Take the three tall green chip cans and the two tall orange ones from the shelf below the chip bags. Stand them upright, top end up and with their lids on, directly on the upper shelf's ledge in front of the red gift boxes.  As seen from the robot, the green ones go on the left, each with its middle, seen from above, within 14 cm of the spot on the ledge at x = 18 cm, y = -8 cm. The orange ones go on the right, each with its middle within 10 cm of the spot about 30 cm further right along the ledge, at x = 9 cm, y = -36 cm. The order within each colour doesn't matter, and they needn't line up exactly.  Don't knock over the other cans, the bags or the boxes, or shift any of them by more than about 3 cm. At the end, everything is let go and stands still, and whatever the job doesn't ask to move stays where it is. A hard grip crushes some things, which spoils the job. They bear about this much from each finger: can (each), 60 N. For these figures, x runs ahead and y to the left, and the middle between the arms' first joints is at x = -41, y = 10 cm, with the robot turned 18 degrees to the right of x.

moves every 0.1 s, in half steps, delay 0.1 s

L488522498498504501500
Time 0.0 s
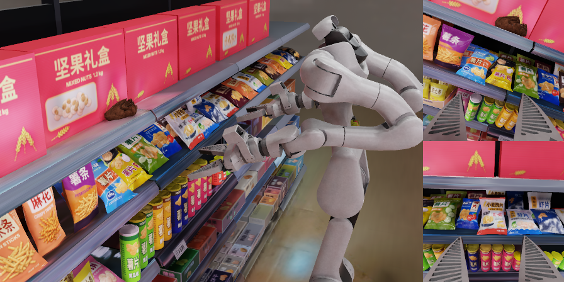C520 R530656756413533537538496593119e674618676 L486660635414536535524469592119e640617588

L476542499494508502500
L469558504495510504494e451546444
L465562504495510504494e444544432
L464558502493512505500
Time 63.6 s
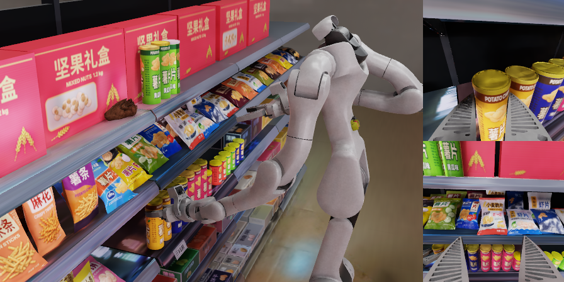C520 R530656756413533537538496593119e674618676 L443739702436537568573500569068e541653598

L497486497
L498496494
L498500494
L497500497
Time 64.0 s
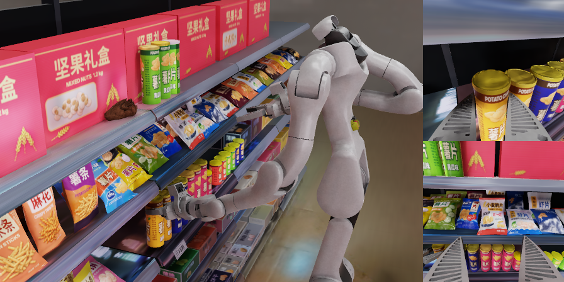C520 R530656756413533537538496593119e674618676 L443737702436537568573500568068e542653596

L497498497
L497498497
L497498497
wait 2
L520498479
L537498459
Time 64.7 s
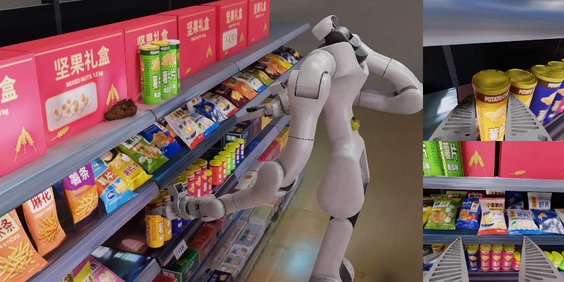C520 R530656756413533537538496593119e674618676 L443736702436536568573500569068e543653595

L556500451
L565500452498502501500
L567498453
L545500467
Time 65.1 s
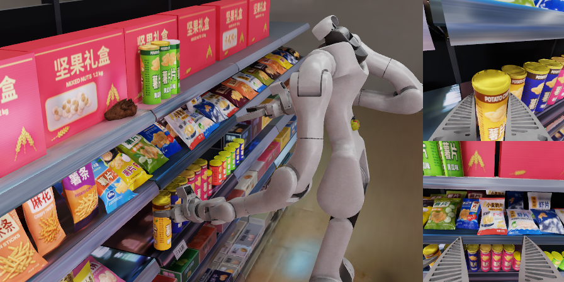C520 R530656756413533537538496593119e674618676 L453734693436536568573501568068e552653585

L547492477499504498500
L557482477
L571482473500506500500
L553492481
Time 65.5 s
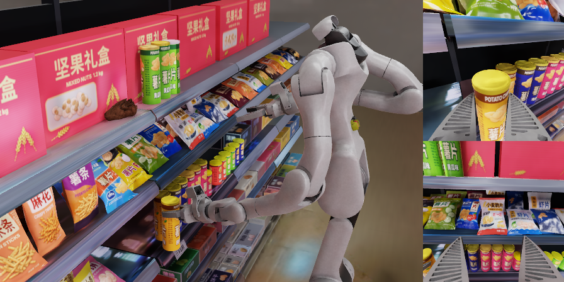C520 R530656756413533537538496593119e674618676 L463731688437536569574501567068e559651576

L550462490500510500500
L558424498500516500500
L550404512499524498500
L536398524499526498500e499462451
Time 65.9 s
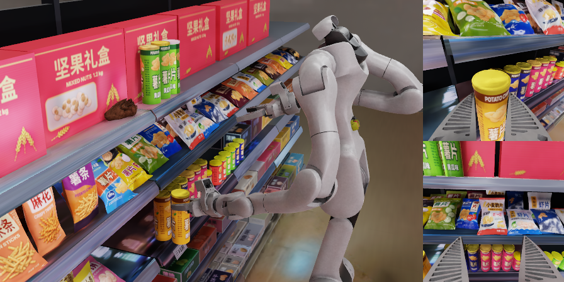C520 R530656756413533537538496593119e674618676 L472721686443536574579500561068e564646566

L521390530498524501500e489468463
L525390535500524500500
L522390534500524500500
L518390534498524501500
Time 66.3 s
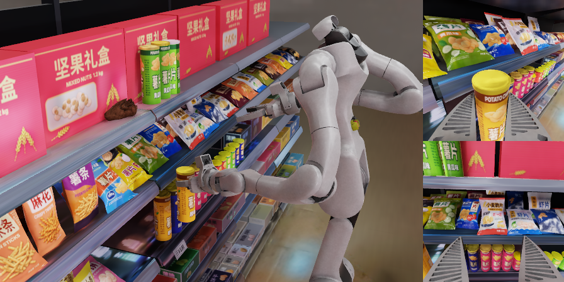C520 R530656756413533537538496593119e674618676 L476699691456536582588500547068e561639558

L517388536499524503500
L516386539499524503500
L517388543499524503500
L516386545501522502500e445490514
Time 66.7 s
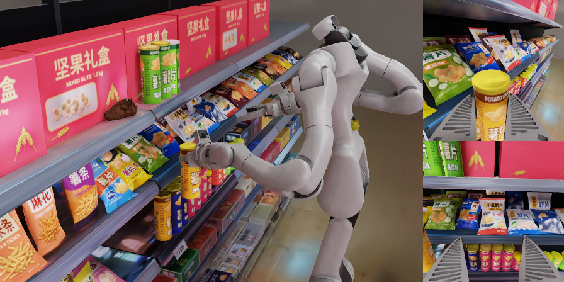C520 R530656756413533537538496593119e674618676 L479679697468537587594500534068e553634555

L515388548501520502500e443496523
L517388552501520502500
L516386556501514502500
L515388559502508504500
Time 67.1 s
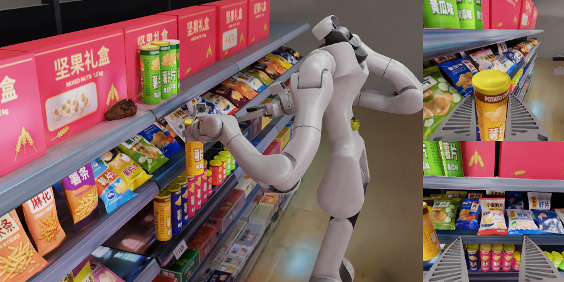C520 R530656756413533537538496593119e674618676 L483656708483537591598499519068e540632560

L517388564502504504500
L518388566502504504500
L522388569502504504500
L520390572502504504500
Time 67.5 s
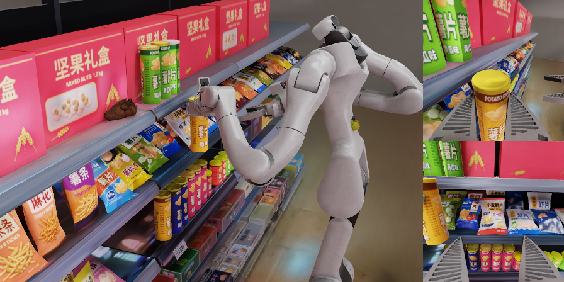C520 R530656756413533537538496593119e674618676 L488637719485538591599500516068e526633573

L524390575503506503500
L525390576503504503500e407440585
L517392575503502503500e408414570
L508390572502500504500e414406576
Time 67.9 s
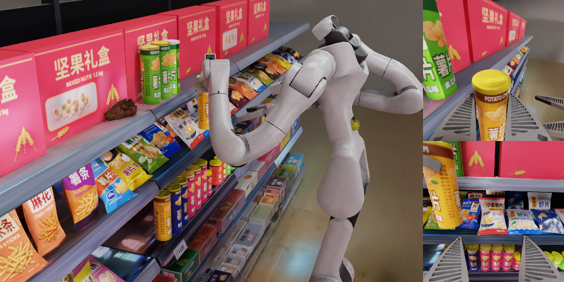C520 R530656756413533537538496593119e674618676 L495618734489538592599499512068e511629593

L506384573
L513388575503502503500
L522392575e448394569
L523394573501504502500e455376553
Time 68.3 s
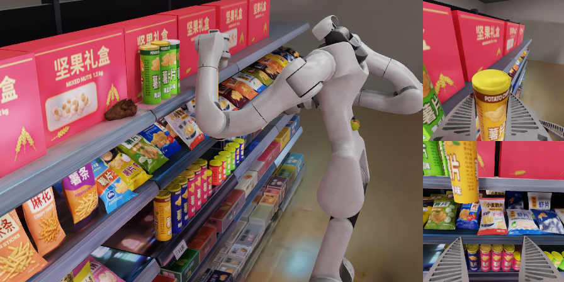C520 R530656756413533537538496593119e674618676 L497601746490537592599500511068e498615608

L508390572503502503500
L510392578
L499426576503494501500e490402549
L481454570503484501500e497414540
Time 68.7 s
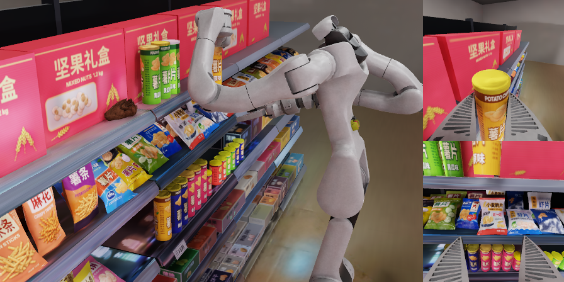C520 R530656756413533537538496593119e674618676 L502582763491537592600501509068e492592621

L464462564503476501500
L461476563502476499500
L463492563502478499500e511458549
L456500561500478500500e514460546
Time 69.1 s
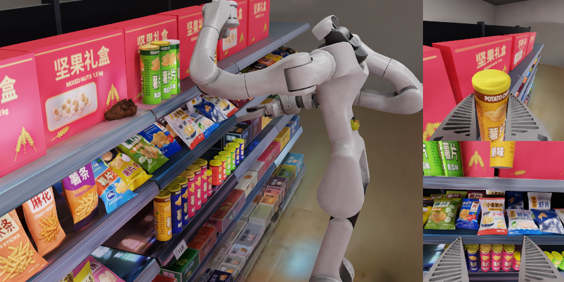C520 R530656756413533537538496593119e674618676 L496578774479537591598501522068e492581629

L452496558503486501500
L459502560
L465508553
L475504538
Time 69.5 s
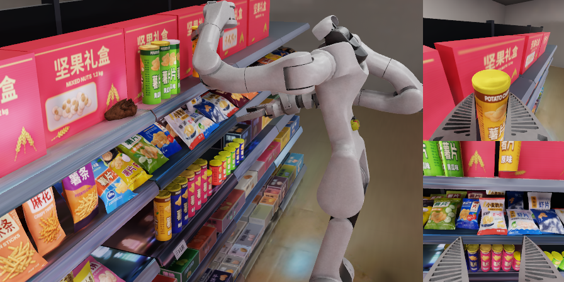C520 R530656756413533537538496593119e674618676 L487580787471537588595501531068e495575637

L480504530
L483508526
L483510522
L486506519
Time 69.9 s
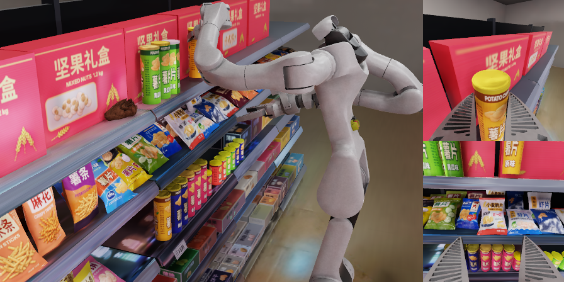C520 R530656756413533537538496593119e674618676 L483582793471537588595501531068e496573640

L490502513
L494504507
L495508504
L497510503
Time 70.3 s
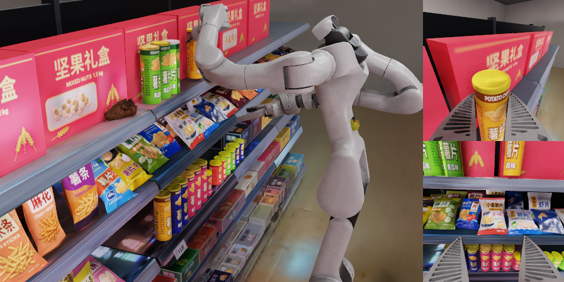C520 R530656756413533537538496593119e674618676 L482583795471537588595501531068e497573641

L497510503
L497510503
L497510503
L497504503
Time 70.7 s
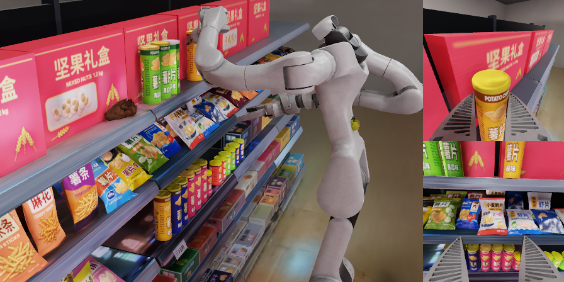C520 R530656756413533537538496593119e674618676 L482586795470537588595501532067e497574642

L498502501
hold
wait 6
L498502501498500501515
L498502501498500501515
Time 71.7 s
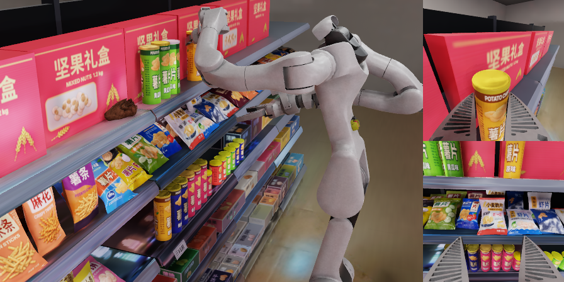C520 R530656756413533537538496593119e674618676 L481586796470536588595501532070e497574641

L500500500500500500511
hold
hold
hold
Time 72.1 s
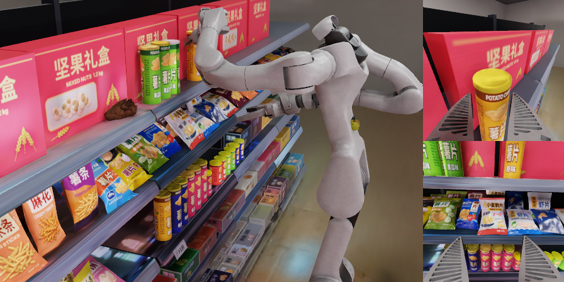C520 R530656756413533537538496593119e674618676 L481586795470537588595501532082e497575641

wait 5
L509500475
L516500448
L526518436
L533530437500502500500
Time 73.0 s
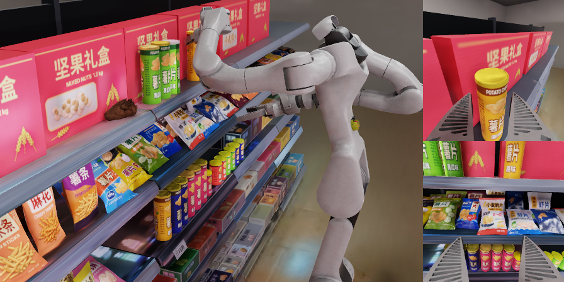C520 R530656756413533537538496593119e674618676 L484585789470535589595501532082e495578637

L538534439
L521526461
L523532467500502500500
L535538460503502501500
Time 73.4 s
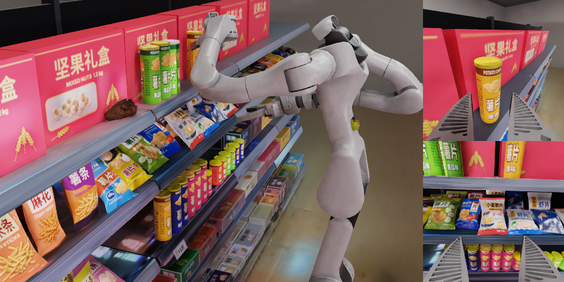C520 R530656756413533537538496593119e674618676 L489589780471535589595501531082e493585631

L545546451504504498500
L530534468
L525538466
L531544459502502499500
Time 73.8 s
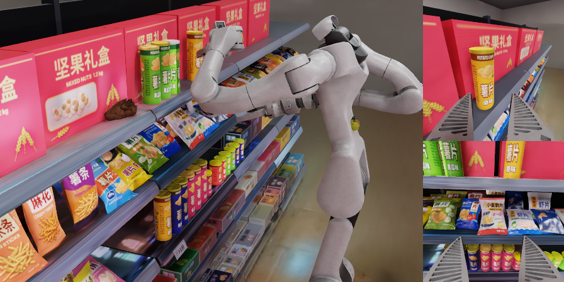C520 R530656756413533537538496593119e674618676 L496596772472533590596501529082e493595623

L537552453503504501500
L521538468
L511544468501498497500
L506554461
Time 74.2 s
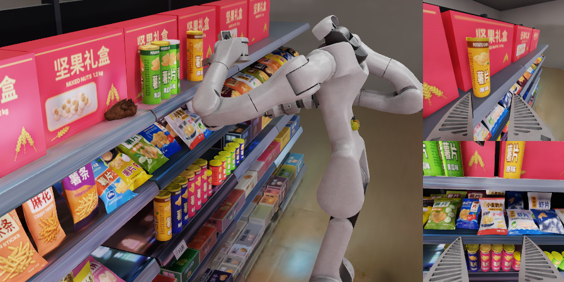C520 R530656756413533537538496593119e674618676 L502603765473531591596501528082e494603616

L507568454499496498500
L507550469
L499550472497496499500
L489558468497492499500
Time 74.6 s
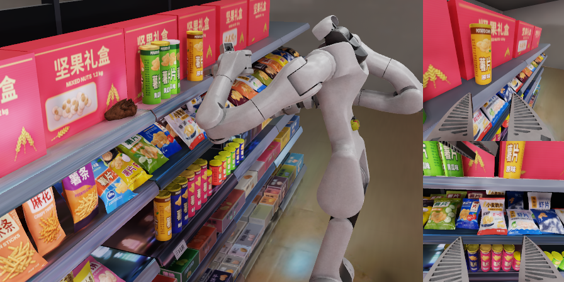C520 R530656756413533537538496593119e674618676 L502612758471531591595501530082e497611608

L489572461497492497500
L493550473
L494552474499496498500
L490560470499494498500
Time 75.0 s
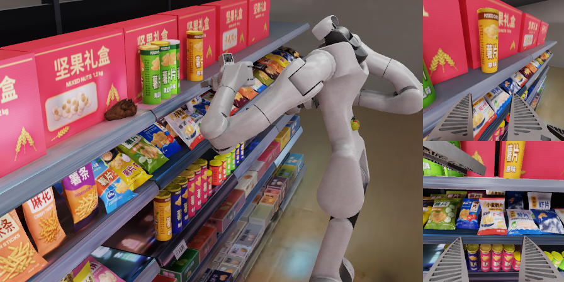C520 R530656756413533537538496593119e674618676 L500622752467531589594501534082e500616601

L491574461497494497500
L493550473e527532470
L494552474497496499500e530534468
L495564467497496497500
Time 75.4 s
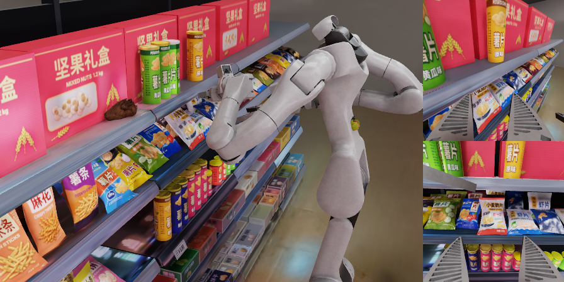C520 R530656756413533537538496593119e674618676 L497632746463532588592501538082e505621593

L495574461497494497500
L493552473
L496552474498496496500
L489558468499494498500e534520462
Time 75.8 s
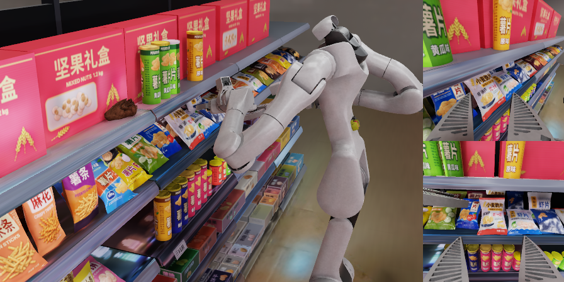C520 R530656756413533537538496593119e674618676 L495642740460533586591501541082e510625587

L491572461497494497500e539522458
L498554473
L493552473498496496500
L485560467499494498500
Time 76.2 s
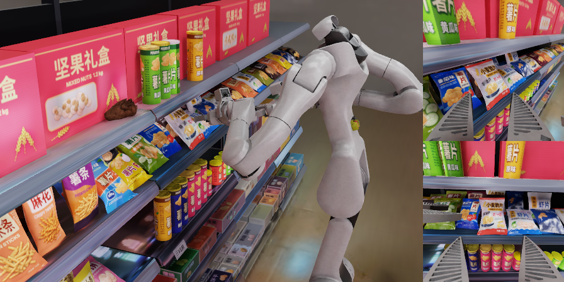C520 R530656756413533537538496593119e674618676 L493652735458534584590501544082e515628580

L486576460497492497500
L492554471497494497500
L493552473
L486560467499498498500
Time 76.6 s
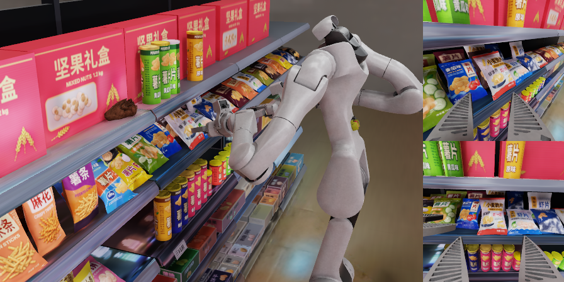C520 R530656756413533537538496593119e674618676 L491662729455534582588501548082e519629575

L483574459497496499500
L490554470e524508479
L491554471497496499500e525508481
L490566465
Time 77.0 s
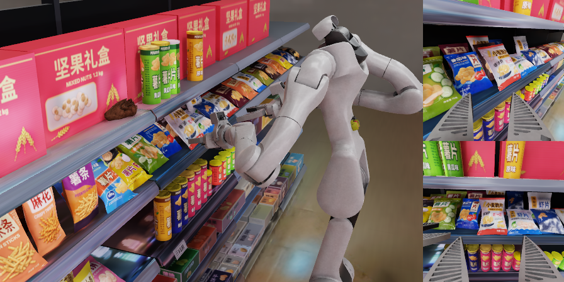C520 R530656756413533537538496593119e674618676 L488672723453534581587501549082e523628570

L488574460498496496500
L490552470
L491552471
L486560467497496499500
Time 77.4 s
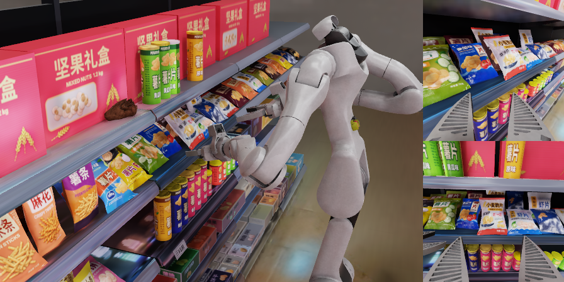C520 R530656756413533537538496593119e674618676 L485681718452535580586501551082e526629567

L483572457
L491550471
L490550470499498498500e523512493
L488558466500496500500e526516494
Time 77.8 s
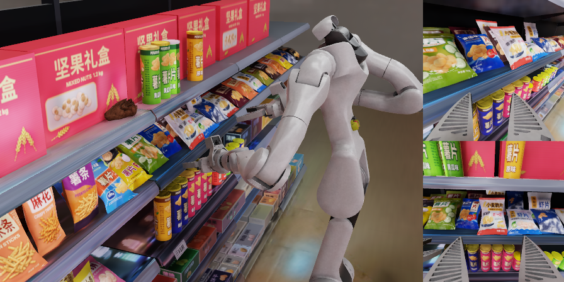C520 R530656756413533537538496593119e674618676 L482692712450535579585501553082e529629565

L490576459
L494552474
L489548474499496498500
L487558469
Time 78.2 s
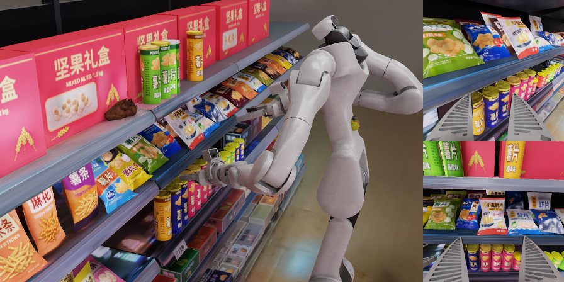C520 R530656756413533537538496593119e674618676 L479702705449535578584501555082e532632565

L485570463497496499500
L489548474
L487548484499496498500
L479560485
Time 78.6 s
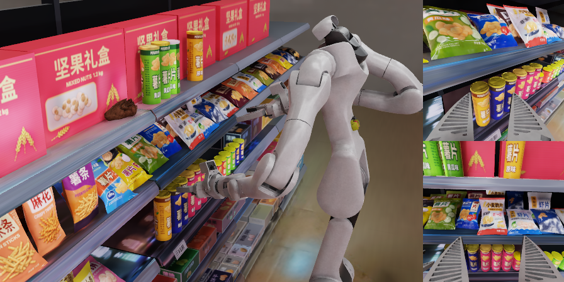C520 R530656756413533537538496593119e674618676 L476711700447536577583502556082e534634566

L475570482
L480544489e516524517
L476542499e512526525
L478558505
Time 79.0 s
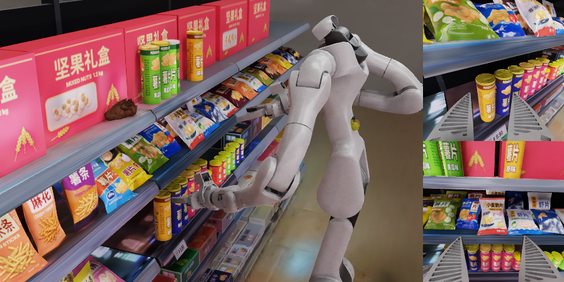C520 R530656756413533537538496593119e674618676 L471722697446536576582501557082e535639570

L473556507
L471542508
L485522506
L488518507
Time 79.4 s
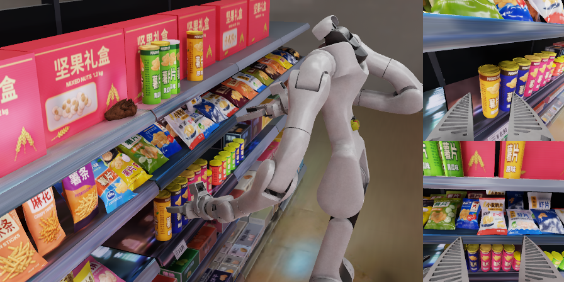C520 R530656756413533537538496593119e674618676 L466732698446536576582501557082e535643578

L488520507
L485520506
L490516506
L491514506
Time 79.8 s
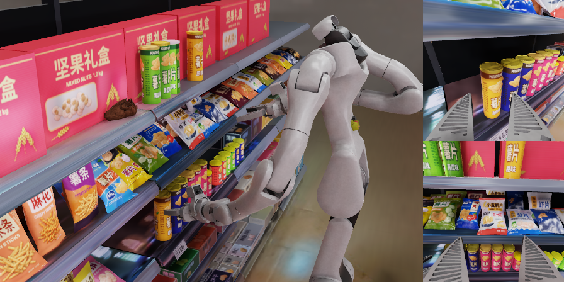C520 R530656756413533537538496593119e674618676 L464735699446536576582501558082e534645581

L493512505
L495512504
L495512504
L495510504
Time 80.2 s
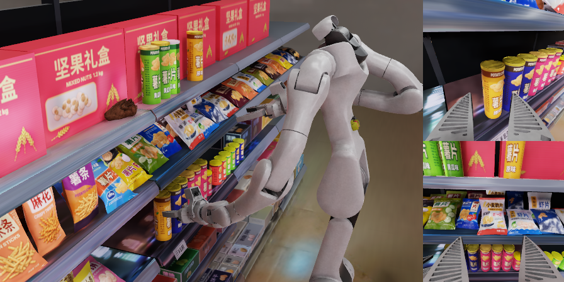C520 R530656756413533537538496593119e674618676 L462738700446536576582501558082e534646585

L495508504
L499506503
L501504502
L503504501
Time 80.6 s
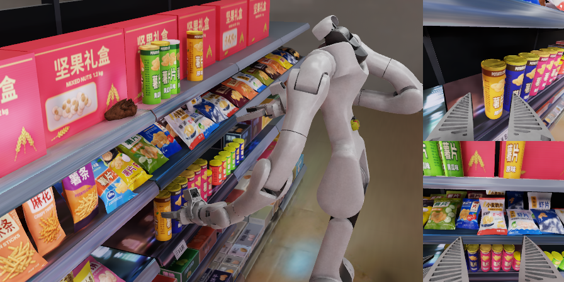C520 R530656756413533537538496593119e674618676 L461739700446536576582501558082e533646586

L503502501
hold
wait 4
L487502520
L473502541
